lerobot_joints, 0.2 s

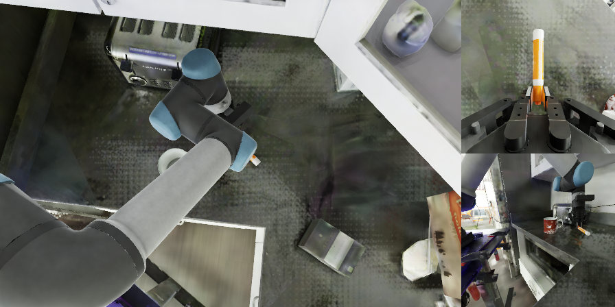R joints -178 -48 85 -124 -109 101, 677 77 53, -5 -33 -94, -99 15 0, 16. Camera 444 -97 930, 21 16 -96, 60 -80 0
{"j1.pos": -177.8, "j2.pos": -48.1, "j3.pos": 85.5, "j4.pos": -123.6, "j5.pos": -109.5, "j6.pos": 101.4, "grip.pos": 19}

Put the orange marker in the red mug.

{"j1.pos": -179.5, "j2.pos": -51.9, "j3.pos": 90.0, "j4.pos": -128.1, "j5.pos": -104.2, "j6.pos": 105.2, "grip.pos": 0}
